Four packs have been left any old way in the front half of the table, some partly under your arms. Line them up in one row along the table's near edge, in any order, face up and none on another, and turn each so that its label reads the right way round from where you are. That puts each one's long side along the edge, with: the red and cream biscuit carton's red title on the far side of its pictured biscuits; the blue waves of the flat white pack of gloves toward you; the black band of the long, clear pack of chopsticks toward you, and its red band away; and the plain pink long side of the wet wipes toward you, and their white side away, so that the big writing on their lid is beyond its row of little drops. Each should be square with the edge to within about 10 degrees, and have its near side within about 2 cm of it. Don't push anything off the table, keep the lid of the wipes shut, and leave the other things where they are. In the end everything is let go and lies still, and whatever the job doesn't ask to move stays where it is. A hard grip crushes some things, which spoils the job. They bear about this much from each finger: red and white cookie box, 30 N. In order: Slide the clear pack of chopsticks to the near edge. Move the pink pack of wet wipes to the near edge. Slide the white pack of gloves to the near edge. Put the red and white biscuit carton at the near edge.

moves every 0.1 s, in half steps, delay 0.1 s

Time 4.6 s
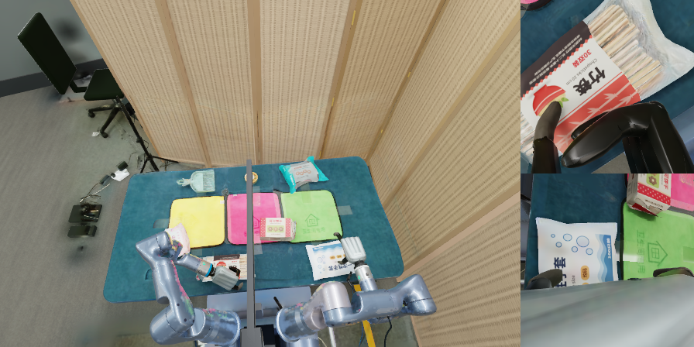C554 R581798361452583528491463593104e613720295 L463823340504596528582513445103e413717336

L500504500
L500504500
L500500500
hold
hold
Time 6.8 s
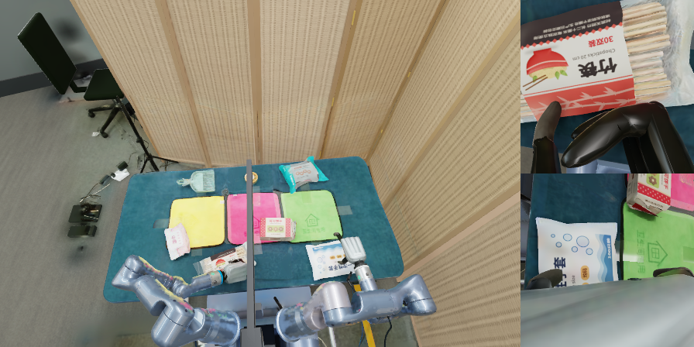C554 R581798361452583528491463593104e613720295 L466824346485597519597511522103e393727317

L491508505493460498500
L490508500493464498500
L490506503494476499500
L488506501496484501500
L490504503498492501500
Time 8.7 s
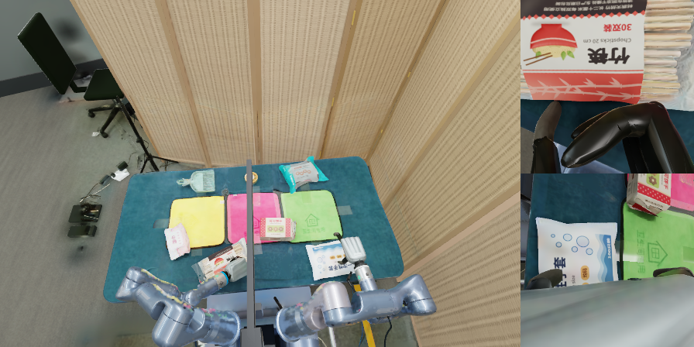C554 R581798361452583528491463593104e613720295 L466825346483598510588511547103e393734311

L499454493
L469452506499502498500
L438458518500506497500
L400472538504510499500
L421492526503510500500
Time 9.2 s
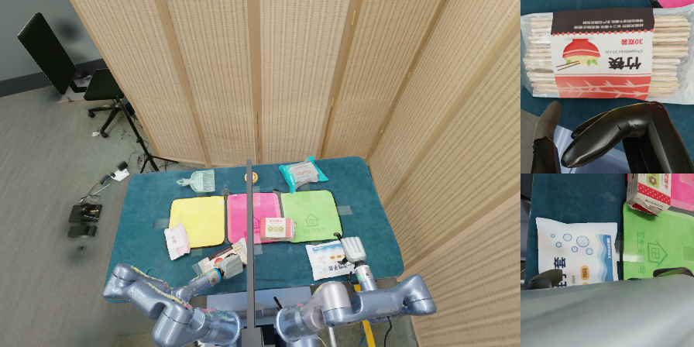C554 R581798361452583528491463593104e613720295 L459815347487599508589508546103e388723310

L405500532507514505500
L438498518502510499500
L398500535508516504500
L376504539502516496500
L360510542506520501500
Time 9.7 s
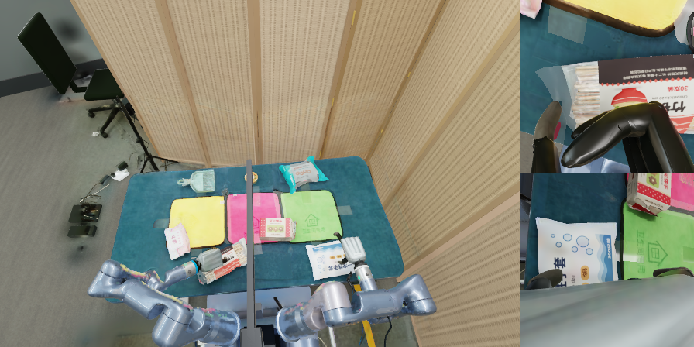C554 R581798361452583528491463593104e613720295 L435816354490599509592506540103e385712310

L394510533504518499500
L440510517502512499500
L473504508502508499500
L494502499
L499502498
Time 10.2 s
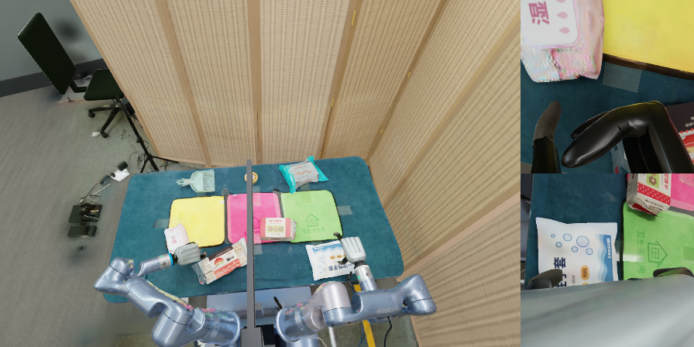C554 R581798361452583528491463593104e613720295 L415817361491599512595505531103e387716313

hold
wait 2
L502510499
L502518499
L502528499
L500534497
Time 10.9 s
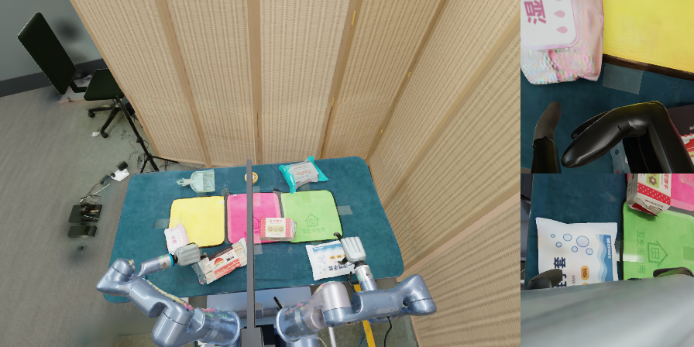C554 R581798361452583528491463593104e613720295 L415819361491599512595505530103e387718313

L504528492
L506518488
L506508485
L508506481
L503504472
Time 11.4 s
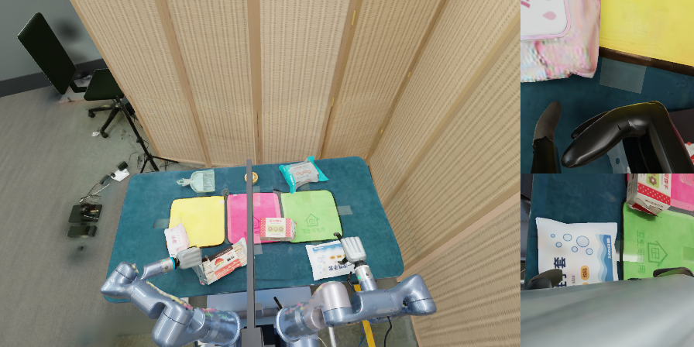C554 R581798361452583528491463593104e613720295 L416825359492599512595504530103e388723311

L498502466
L498502453
L499502444
L503504442
L505504442
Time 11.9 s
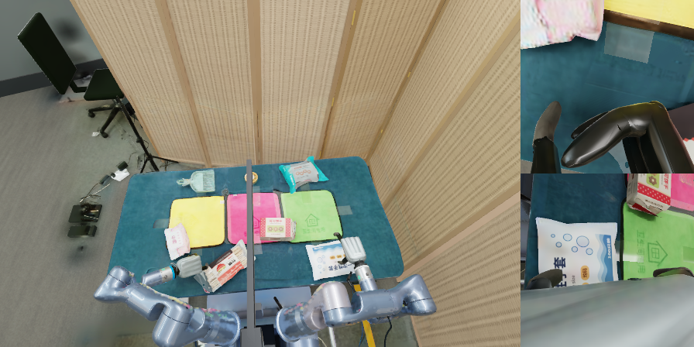C554 R581798361452583528491463593104e613720295 L418825349492599513595504530103e385721307

L511502443
L514502443
L518504445
L521504445
L525504447
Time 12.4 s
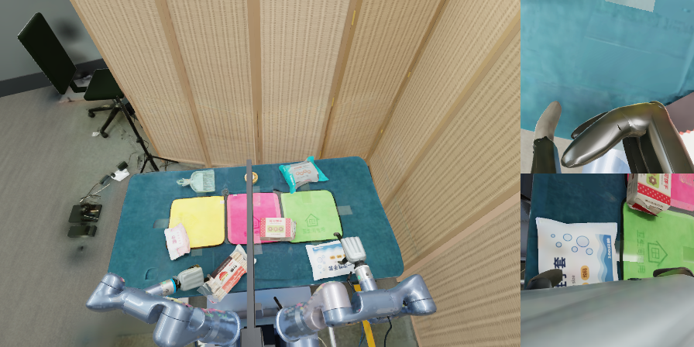C554 R581798361452583528491463593104e613720295 L421824337492599513595504530103e382720302

L527504451
L531504452
L532504454
L532504460
L531506465
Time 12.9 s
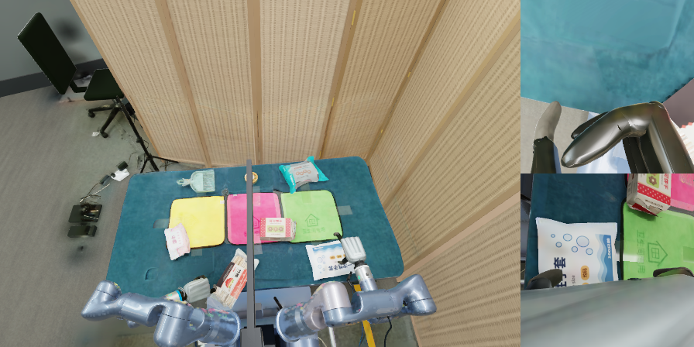C554 R581798361452583528491463593104e613720295 L430824325492599513595504530103e381720296

L524506476
L516506482
L505506491
L502506493
L499504496
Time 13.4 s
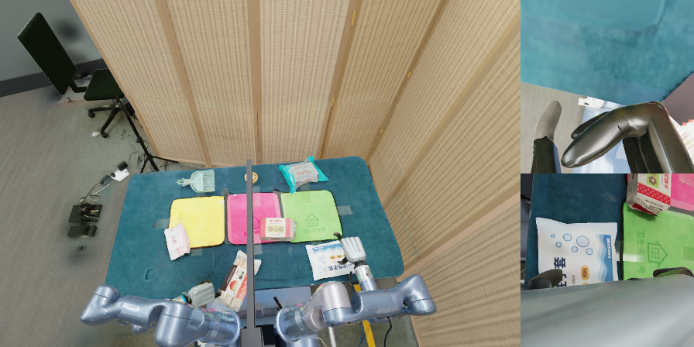C554 R581798361452583528491463593104e613720295 L435824321492599513595504531103e380721293

L499504496
L496504495
L496504495
L498504497
L498504497
L493500498
L488494501
L487474503
L494454505
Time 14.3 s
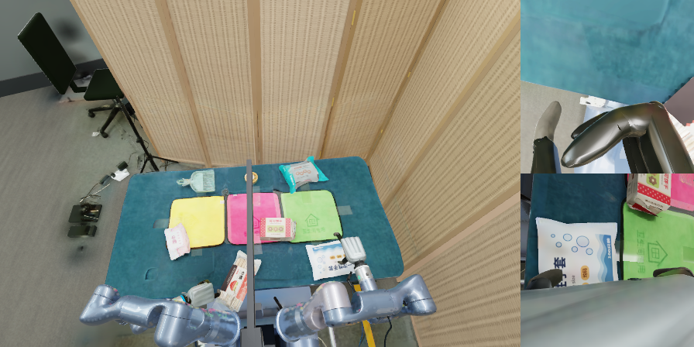C554 R581798361452583528491463593104e613720295 L433823321491599511595505530103e380719294

L523446520501510502500
L549450533501520504500
L591466558501534507500
L618484572499544511500
L643492581500552513500
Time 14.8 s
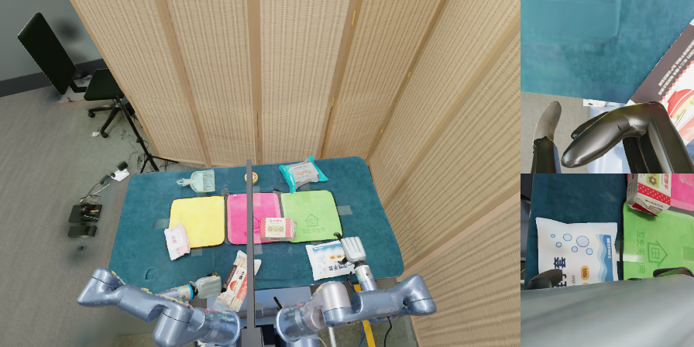C554 R581798361452583528491463593104e613720295 L445814328488599511599510513103e384709306

L650496580503554513500
L643500575504552512500
L633504571506550511500
L601504550506538508500
L573502531505528503500
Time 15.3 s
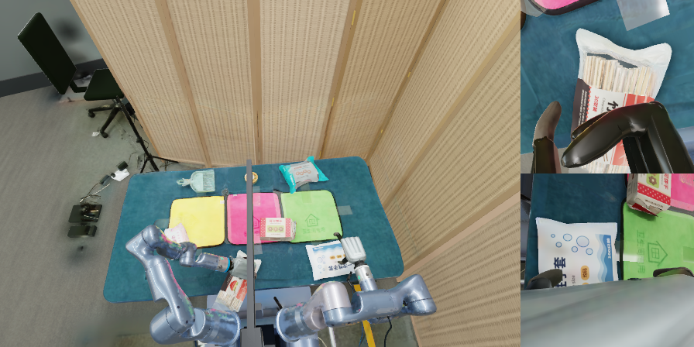C554 R581798361452583528491463593104e613720295 L478815346483597518594521473103e410705336

L534502511501514502500
L515498503502506499500
L503498498
L504496499
L503496500
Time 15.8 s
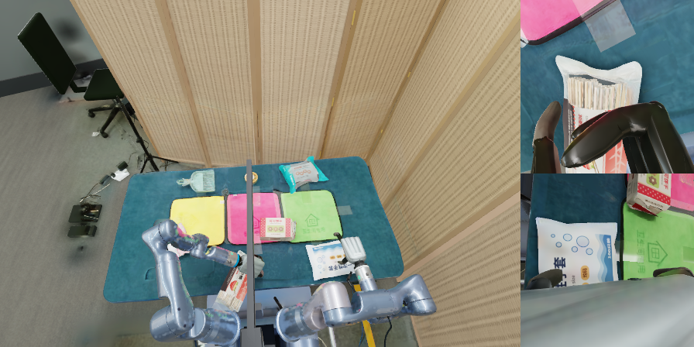C554 R581798361452583528491463593104e613720295 L484816349483596521591523465103e421705340

L504496499
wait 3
L503506500
L501514502
L498528501
L497536500
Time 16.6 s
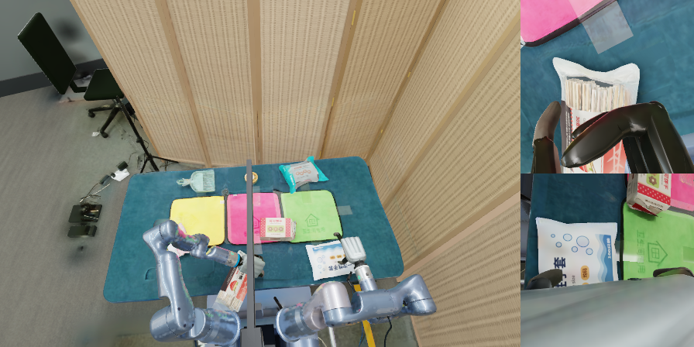C554 R581798361452583528491463593104e613720295 L485817350484596521591523465103e421706341

L493530501
L488520501
L482510506
L481506508
L476502519498496501500
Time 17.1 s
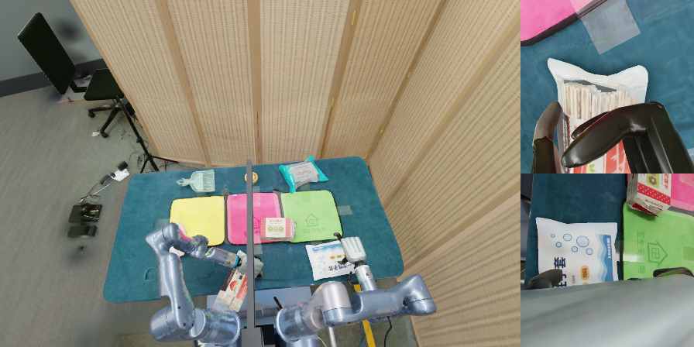C554 R581798361452583528491463593104e613720295 L483822351484597521591523465103e422711341

L473502527497492502500
L466500534497490502500
L459500538497490502500
L451502538497490502500
L449502535497488502500
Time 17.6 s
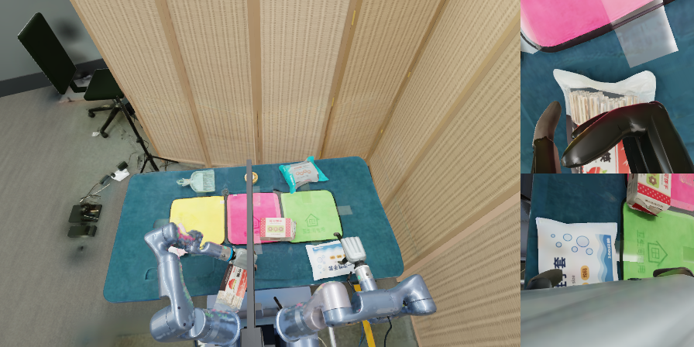C554 R581798361452583528491463593104e613720295 L476822357482597516593522471103e421710340

L447502529497488502500
L444502526497488502500
L441502521496488501500
L438502518496488501500
L437504514497488502500
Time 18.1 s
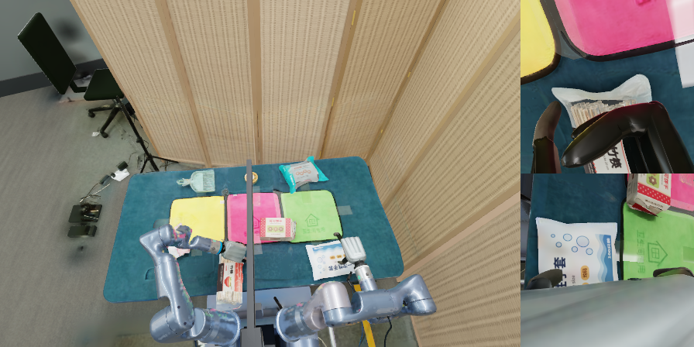C554 R581798361452583528491463593104e613720295 L462822365479597510596522481103e417710339

L439502510497488502500
L442502505496490501500
L448502502496490501500
L466502499498494501500
L479502499
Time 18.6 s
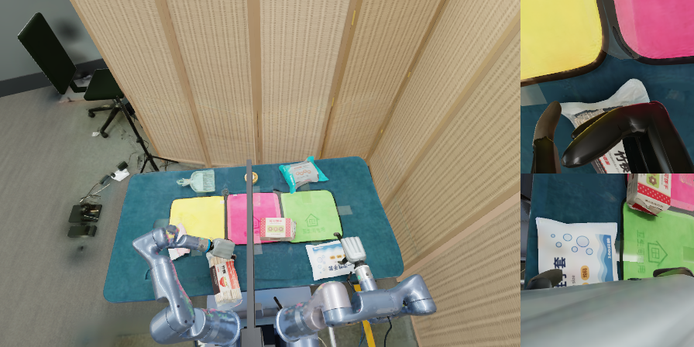C554 R581798361452583528491463593104e613720295 L449822367478597506597522489103e413711337

L489502499
L493502498
L494502499
L494502499
L496502498
L496502498
L497502500
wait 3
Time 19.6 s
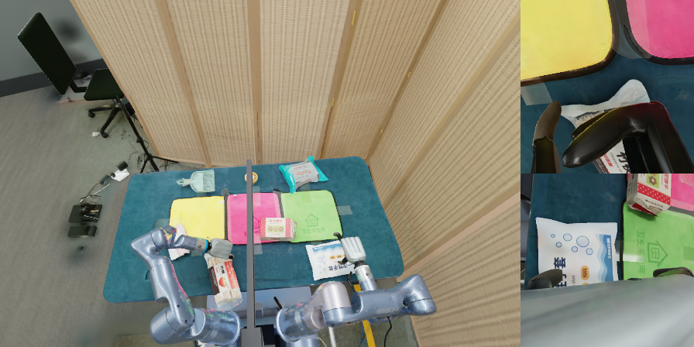C554 R581798361452583528491463593104e613720295 L447823367478597506597523489103e411711336

hold
L493502501500498500500
L486502501498496501500
L467500500497492500500
L453498502499488498500
L439498500497486500500
L438498498497486500500
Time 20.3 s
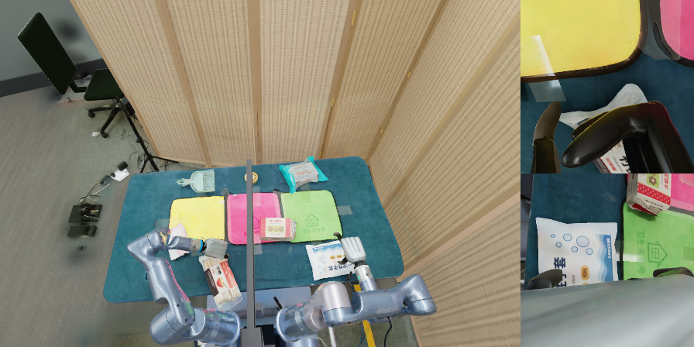C554 R581798361452583528491463593104e613720295 L441823367477597503597523494103e409712335

L435498492498486501500
L436498487497486500500
L436498484499486498500
L438500480499486498500
L439500474497486500500
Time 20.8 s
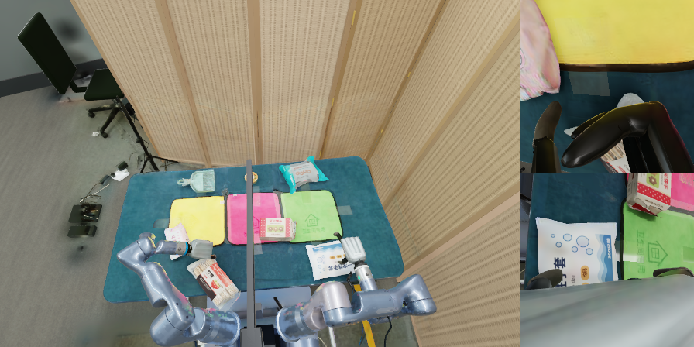C554 R581798361452583528491463593104e613720295 L424823364477597498597523507103e401714329

L441498473497484500500
L442498469497484500500
L444498465499486498500
L452498464499488498500
L454498465497488500500
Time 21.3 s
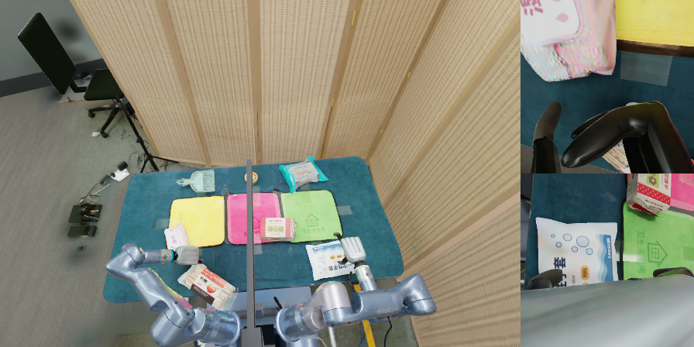C554 R581798361452583528491463593104e613720295 L409823356478597492596523518103e394714322

L471496477500492500500
L483498485500494500500
L496498495
hold
hold
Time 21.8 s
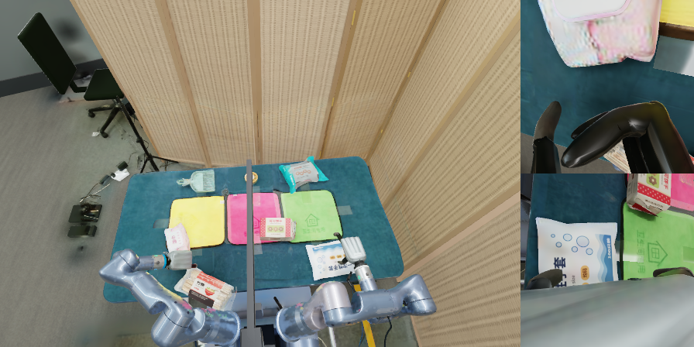C554 R581798361452583528491463593104e613720295 L404823351478597490594523523103e391714319

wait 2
L505494509
L507492515
L508472517
L507454515
L503442508502502499500
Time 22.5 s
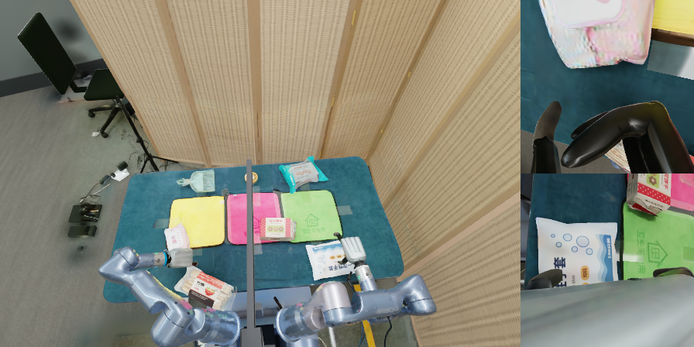C554 R581798361452583528491463593104e613720295 L405821352479597490594523524103e391712320

L503444498502504499500
L521464468502514496500
L538482445504524492500
L562494405502538486500
L572498382502546483500
